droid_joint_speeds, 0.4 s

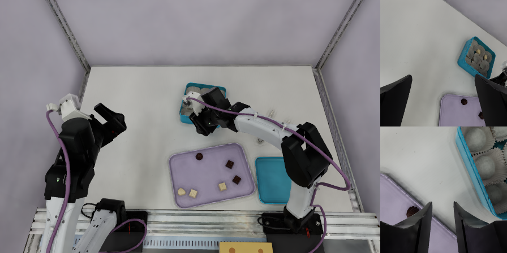R joints 40 108 77 -22 -10 -12, 337 12 100, 35 54 -77, 83 -56 -2, 29. L joints -7 37 58 -43 -12 -34, 231 290 311, 92 10 -37, 27 -85 46, 86. Camera -160 18 965, 50 3 -86, 2 -100 -3

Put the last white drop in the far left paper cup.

[0.17, -0.20, -0.30, 0.07, -0.15, -0.16, 0.67, 0.00, 0.00, 0.00, 0.00, 0.00, 0.00, 0.00]
